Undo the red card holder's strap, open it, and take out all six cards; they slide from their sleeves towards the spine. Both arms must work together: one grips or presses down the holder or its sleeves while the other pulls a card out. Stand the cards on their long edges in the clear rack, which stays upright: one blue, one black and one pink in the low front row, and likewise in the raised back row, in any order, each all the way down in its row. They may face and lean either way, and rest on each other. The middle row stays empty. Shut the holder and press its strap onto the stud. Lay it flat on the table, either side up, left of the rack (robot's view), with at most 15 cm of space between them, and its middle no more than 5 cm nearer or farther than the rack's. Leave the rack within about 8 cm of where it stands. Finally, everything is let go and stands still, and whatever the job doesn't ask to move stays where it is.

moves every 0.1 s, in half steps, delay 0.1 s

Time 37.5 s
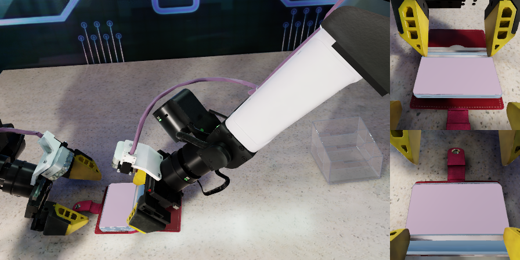C541 R468617338425567499500501600084 L451613340589546500500499400094

R500496500500500502506
hold
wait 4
R498490500502500508500 L502500502
R496484502501500514500 L500502504
R502484500501500516500 L502502506502496502500
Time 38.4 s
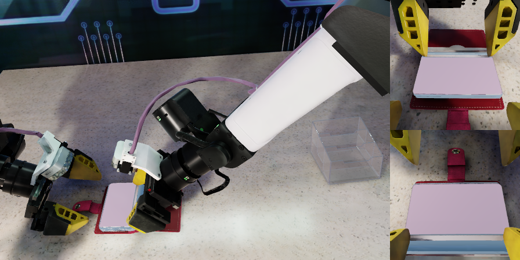C541 R468617338425566499500501600084 L451614340589546500500499400094

R510486497501498516500 L503502508502494500500
R516492499501500512500 L509502511502488500500
R516496499500500506500 L514502507504486500500
R510500501 L520498501504484500500
R506500500 L522488505510484499500
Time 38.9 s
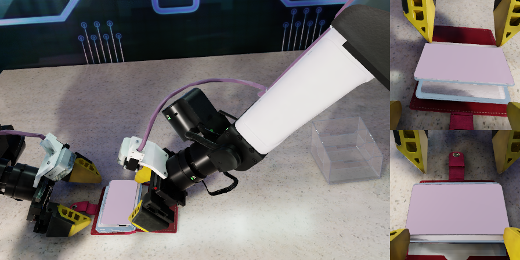C541 R469615338421562499499501600084 L452616340588547504508494400094

R506502500 L524484505512488499500
R506502500 L524486503512492499500
R506502500 L520488503510496497500
R506502500 L516488499510500497500
R504502500 L512486501510500497500
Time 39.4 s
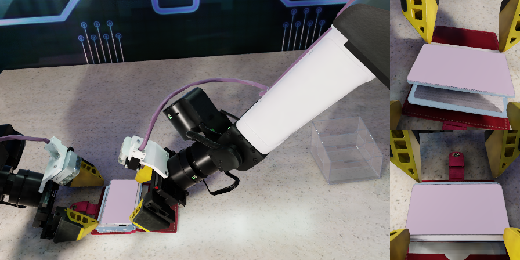C541 R470615338421561498499502600084 L454616339587548510514494401094

L512486501512502497500
L512486501512502497500
L512486501512504497500
L512486499512504497500
L512486499514504497500
